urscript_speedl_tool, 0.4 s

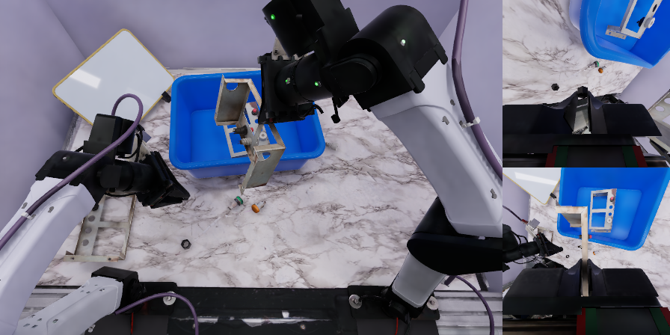R 31 386 309, -38 77 51, 92 26 29, 11. L -157 579 236, 41 86 32, 75 -51 41, 20. Camera 715, 1 89 47, 100 -1 0

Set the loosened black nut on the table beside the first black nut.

speedl(in_tool([-0.131, -0.064, -0.016, -0.26, 0.47, 0.13]), a=5) # right
rq_move(255) # right
speedl(in_tool([-0.039, -0.168, 0.058, 0.69, -0.33, 0.71]), a=5) # left
rq_move(255) # left
